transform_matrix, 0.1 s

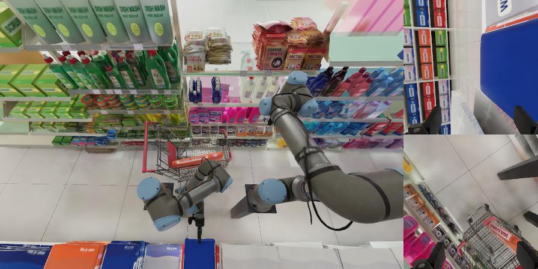R 400 -370 -49, -1 0 -100, -83 56 1, 88. L -249 69 -801, -95 -1 -32, 32 0 -95, 87. Camera -178 13 740, 51 4 -86, 2 -100 -3
right matrix: -0.562 -0.827 -0.011 0.400 -0.827 0.562 0.001 -0.370 0.005 0.010 -1.000 -0.049; gripper: 0.088
left matrix: -0.005 0.321 -0.947 -0.249 1.000 -0.001 -0.005 0.069 -0.003 -0.947 -0.321 -0.801; gripper: 0.087

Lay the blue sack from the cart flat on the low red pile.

right matrix: -0.562 -0.827 -0.012 0.400 -0.827 0.562 0.003 -0.370 0.005 0.011 -1.000 -0.049
left matrix: -0.005 0.320 -0.948 -0.248 1.000 -0.003 -0.006 0.067 -0.004 -0.948 -0.320 -0.802
